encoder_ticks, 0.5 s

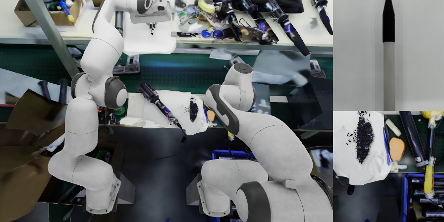R joints -1 -38 0 -158 0 120 44, 332 -307 317, 0 1 -100, 0 -100 -1, 78. L joints -14 40 -11 -41 4 90 23, 709 56 487, 12 -10 -99, 1 -99 10, 8. Camera -151 -27 1119, 49 0 -87, 2 -100 2
2041,1621,2048,247,2050,3417,2553,78,1892,2506,1924,1581,2095,3068,2310,8

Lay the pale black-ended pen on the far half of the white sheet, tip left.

2041,1621,2048,247,2050,3417,2553,78,1877,2488,1972,1567,2113,3142,2050,3
